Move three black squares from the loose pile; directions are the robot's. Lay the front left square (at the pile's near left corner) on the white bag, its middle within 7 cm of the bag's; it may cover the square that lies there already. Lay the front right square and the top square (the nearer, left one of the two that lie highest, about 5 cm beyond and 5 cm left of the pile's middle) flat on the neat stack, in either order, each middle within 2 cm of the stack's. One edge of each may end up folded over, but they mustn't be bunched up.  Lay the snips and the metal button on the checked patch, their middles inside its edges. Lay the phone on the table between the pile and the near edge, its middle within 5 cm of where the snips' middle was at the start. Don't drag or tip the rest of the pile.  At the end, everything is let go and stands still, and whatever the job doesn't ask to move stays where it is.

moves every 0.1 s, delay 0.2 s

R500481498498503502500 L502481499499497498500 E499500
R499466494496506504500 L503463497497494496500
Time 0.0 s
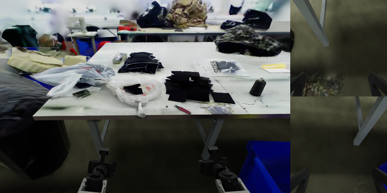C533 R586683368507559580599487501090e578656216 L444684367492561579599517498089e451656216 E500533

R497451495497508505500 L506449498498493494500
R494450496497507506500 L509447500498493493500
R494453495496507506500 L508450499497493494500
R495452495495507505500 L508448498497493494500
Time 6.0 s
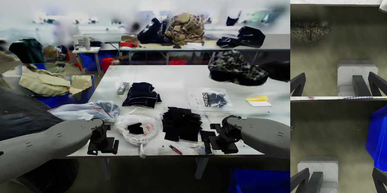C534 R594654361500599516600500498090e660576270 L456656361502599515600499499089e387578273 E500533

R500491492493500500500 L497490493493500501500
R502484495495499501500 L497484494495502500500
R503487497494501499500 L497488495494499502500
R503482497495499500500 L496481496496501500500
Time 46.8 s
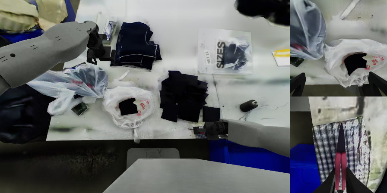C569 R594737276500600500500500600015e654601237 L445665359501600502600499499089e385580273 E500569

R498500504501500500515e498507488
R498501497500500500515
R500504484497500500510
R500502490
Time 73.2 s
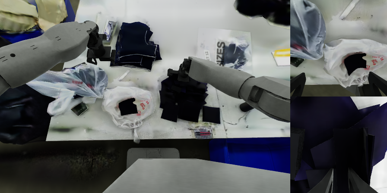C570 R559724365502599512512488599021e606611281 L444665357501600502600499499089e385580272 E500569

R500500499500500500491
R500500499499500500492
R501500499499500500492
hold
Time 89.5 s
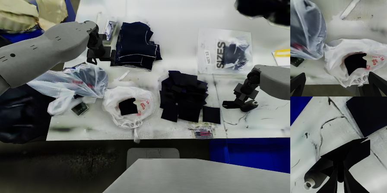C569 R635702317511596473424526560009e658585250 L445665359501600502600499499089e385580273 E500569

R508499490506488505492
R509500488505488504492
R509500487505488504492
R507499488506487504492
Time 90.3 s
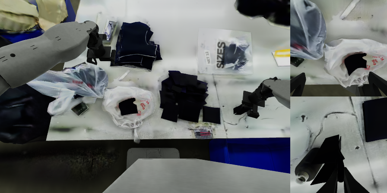C569 R640702311505600493405507531009e666577238 L445665359501600502600499499089e385580273 E500569

R504499493503492503492
R504499493503492503492
R505499492504492503492
R504500493502495502492
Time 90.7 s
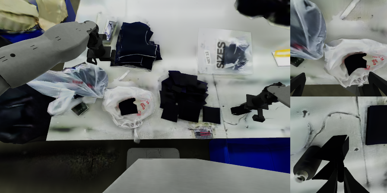C569 R642702309502600499402502519009e668574234 L445665359501600502600499499089e385580273 E500569

R502500495
hold
R498499500
hold
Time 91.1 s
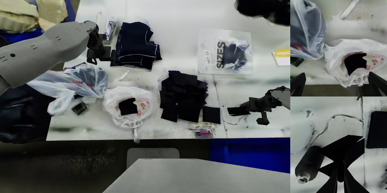C569 R645702306500600501401500513009e669572231 L445665359501600502600499499089e385580273 E500569

hold
hold
hold
hold
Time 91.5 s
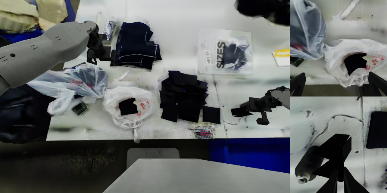C569 R645702306500600501401500513009e669572231 L445665359501600502600499499089e385580273 E500569

hold
hold
hold
hold
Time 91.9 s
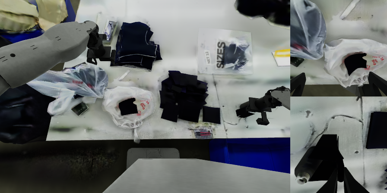C569 R644702306500600501401500513009e669572231 L445665359501600502600499499089e385580273 E500569

hold
hold
hold
hold
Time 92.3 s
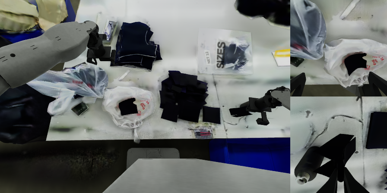C569 R644702306500600501401500513009e669572231 L445665359501600502600499499089e385580273 E500569

hold
hold
hold
hold
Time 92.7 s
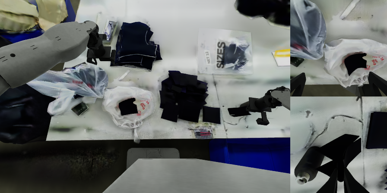C569 R644702306500600501401500513009e669572231 L445665359501600502600499499089e385580273 E500569

hold
hold
hold
hold
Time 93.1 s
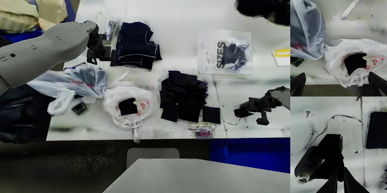C569 R644702306500600501401500513009e669572231 L445665359501600502600499499089e385580273 E500569

hold
hold
hold
hold
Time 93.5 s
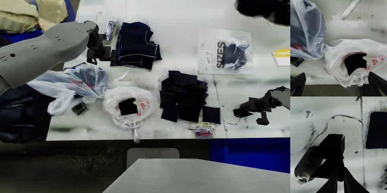C569 R644702306500600501401500513009e669572231 L445665359501600502600499499089e385580273 E500569

hold
hold
hold
hold
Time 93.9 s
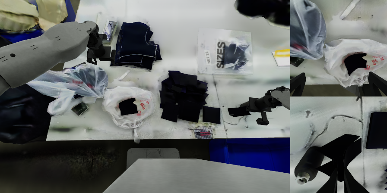C569 R644702306500600501401500513009e669572231 L445665359501600502600499499089e385580273 E500569

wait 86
R499504500
R499508501
R494509500
R492508500
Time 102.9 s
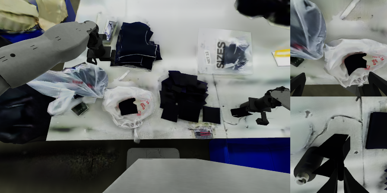C569 R644703306499600501401499513009e669573231 L445665359501600502600499499089e385580273 E500569

R488505498
R485503496
R483501496
R481501496e498507497
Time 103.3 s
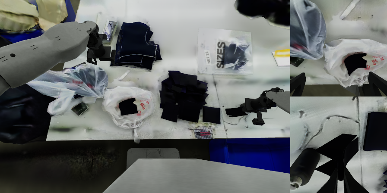C569 R641706306500600501401500513008e668575233 L445665359501600502600499499089e385580273 E500569

R481502497e497509498
R480506493
R478509490
R477507495
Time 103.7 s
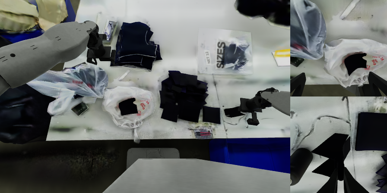C569 R634706306500600502401500513008e667577233 L445665359501600502600499499089e385580273 E500569

R477507499
R476508501
R476509502
R476510502
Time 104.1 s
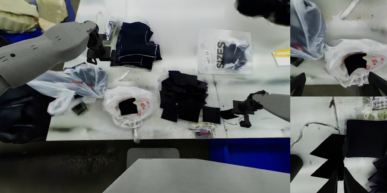C569 R626709304500600501401500513008e666580234 L445665359501600502600499499089e385580273 E500569

R484506502
R485507501
R487509498
R488510498
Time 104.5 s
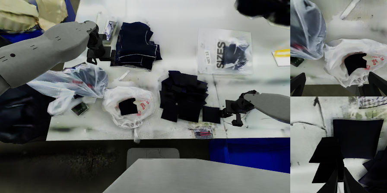C569 R618711306499600502401499513008e663584237 L445665359501600502600499499089e385580273 E500569

R494508498
R497506499
R496504501
R496504501
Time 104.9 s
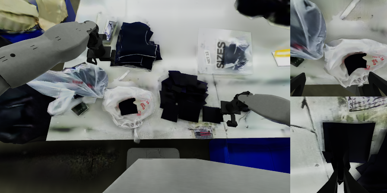C569 R613714305498600501401498512008e661587239 L445665359501600502600499499089e385580273 E500569

R495504501
R493504501
R494504501
R497503500
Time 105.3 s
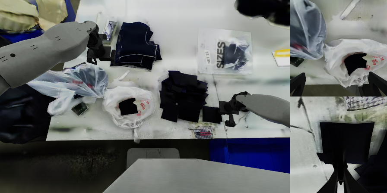C569 R611716306499600501401499513008e660589240 L445665359501600502600499499089e385580273 E500569

hold
hold
R502500500
R502499500
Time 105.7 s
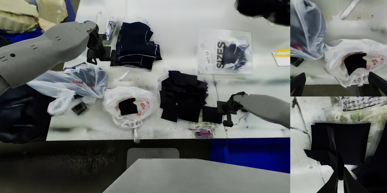C569 R609717306499600501401499512008e660590241 L445665359501600502600499499089e385580273 E500569

hold
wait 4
R492505502
R485510503
R478515503
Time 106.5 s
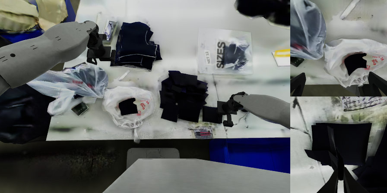C569 R610717306499600501401499513008e659591241 L445665359501600502600499499089e385580273 E500569

R475516502
R478516502
R484515503
R490509502
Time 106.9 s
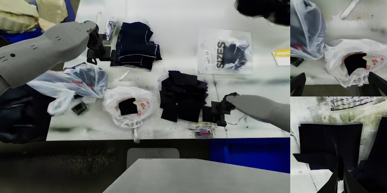C569 R603722307499600501401499513008e655595244 L445665359501600502600499499089e385580273 E500569

R492507502
R492507501
R494508501
R494506500
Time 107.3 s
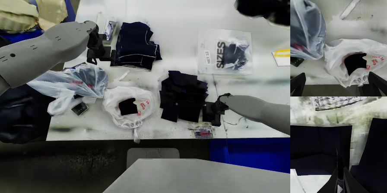C569 R598726308499600501401499513008e652599246 L445665359501600502600499499089e385580273 E500569

R493505500
R495505502
R496505502
R495506501
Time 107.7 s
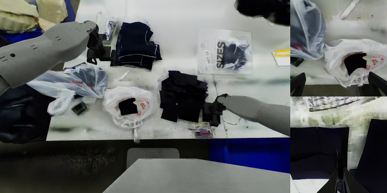C569 R597729308499600501401499513008e650601247 L445665359501600502600499499089e385580273 E500569

R494504500e495507498
R496502500500500500517
R499502497499500500517
R501501498500500500514
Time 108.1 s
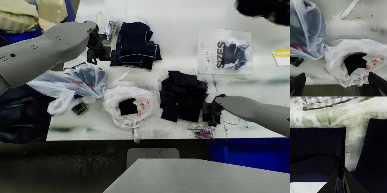C569 R595731309499600501401499514009e648603247 L445665359501600502600499499089e385580273 E500569

hold
hold
hold
hold
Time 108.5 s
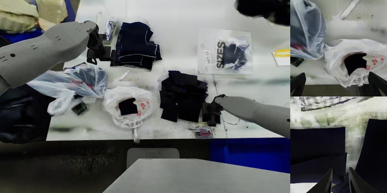C569 R595731309499600501401499514023e648604247 L445665359501600502600499499089e385580273 E500569

hold
hold
hold
hold
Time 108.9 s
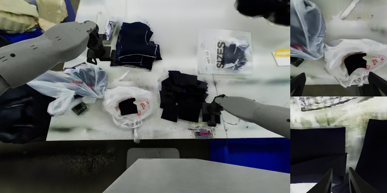C569 R595731309499600502401499514023e648604247 L445665359501600502600499499089e385580273 E500569

hold
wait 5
R495486499500502500500
R490473498500505500500
R483476498500507500500
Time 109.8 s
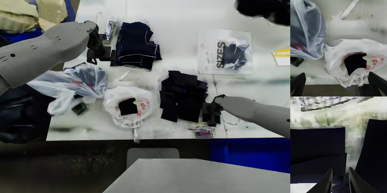C569 R595731308500600501401499514023e648603246 L445665359501600502600499499089e385580273 E500569

R484487499500507500500
R484495498500506500500
R483496496500505501500
R489498497
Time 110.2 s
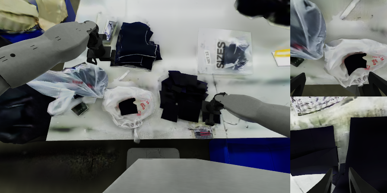C569 R591724308500600502403500523023e650602246 L445665359501600502600499499089e385580273 E500569

R496503498
R500506500
R501507500
R499507500
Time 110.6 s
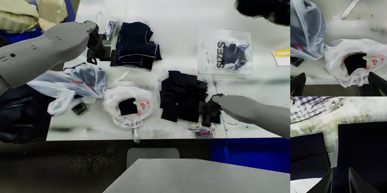C569 R587724307499600501403499526023e649603246 L445665359501600502600499499089e385580273 E500569

R499507500
R499507500
R500504500
hold
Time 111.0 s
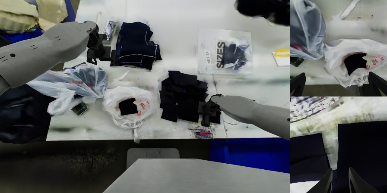C569 R587727307499600501403499526023e648605246 L445665359501600502600499499089e385580273 E500569

hold
hold
R500505500500501499500
R499510500
R498513499
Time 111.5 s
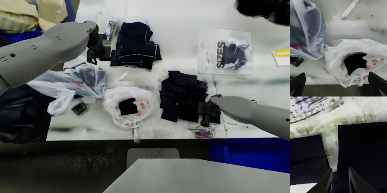C569 R587728307499600501404499526023e647605246 L445665359501600502600499499089e385580273 E500569

R497512498
R500510498
R500508499
R500504500
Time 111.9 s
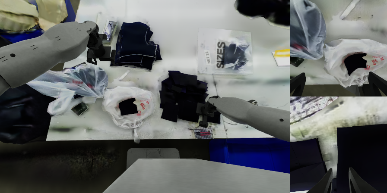C569 R586732307500600501404499527023e645608247 L445665359501600502600499499089e385580273 E500569

R499504499
R499505500
R500505500
R500504499
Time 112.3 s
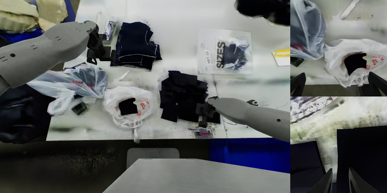C569 R586734307500600501404499527023e644609247 L445665359501600502600499499089e385580273 E500569

R500503499
R500502499500501500477
R500500499500501500477
R500500499499500500490
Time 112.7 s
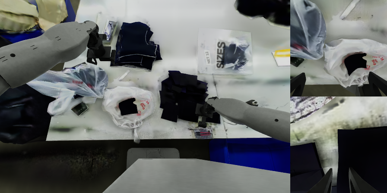C569 R586736307500600501404499527017e643610247 L445665359501600502600499499089e385580273 E500569

R500499500500500500492
R500499500500500500492
R499499500500500500492
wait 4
R500495499
R499490498
R499484496
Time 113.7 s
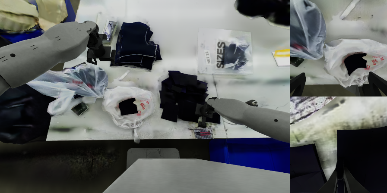C569 R586736307500600501404500527009e643610247 L445665359501600502600499499089e385580273 E500569

R501480496
R504473497
R504467500
R507464503
